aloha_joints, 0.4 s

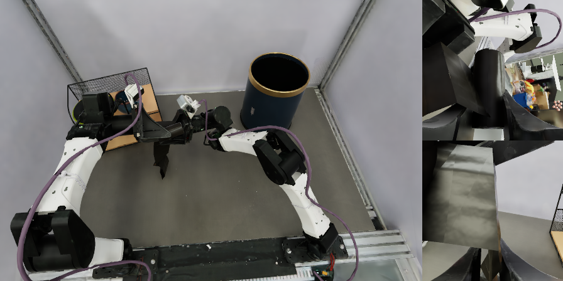R joints 39 136 96 77 -69 34, 326 167 237, -36 91 22, 93 37 -2, 18. L joints -1 81 70 -26 79 -28, 289 139 317, 14 -98 -12, -41 -17 90, 27. Camera -98 39 858, 55 -4 -84, -7 -100 0
[-0.013, 1.418, 1.223, -0.450, 1.380, -0.482, 0.31, 0.685, 2.375, 1.670, 1.338, -1.202, 0.601, 0.21]

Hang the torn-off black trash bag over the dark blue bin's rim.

[-0.013, 1.418, 1.223, -0.449, 1.378, -0.483, 0.00, 0.688, 2.363, 1.665, 1.306, -1.177, 0.581, 0.00]
